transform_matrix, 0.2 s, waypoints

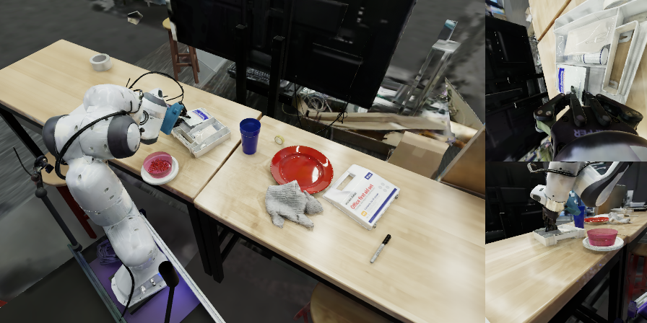R 481 370 66, 72 -2 -69, -69 2 -72, 17. Camera -23 -547 959, 44 47 -76, 73 -68 0
matrix: -0.027 -0.691 0.723 0.481 -1.000 0.015 -0.022 0.370 0.004 -0.723 -0.691 0.066; gripper: 0.017

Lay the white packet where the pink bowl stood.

matrix: -0.018 -0.660 0.751 0.481 -1.000 0.006 -0.018 0.367 0.008 -0.751 -0.660 0.084; gripper: 0.000
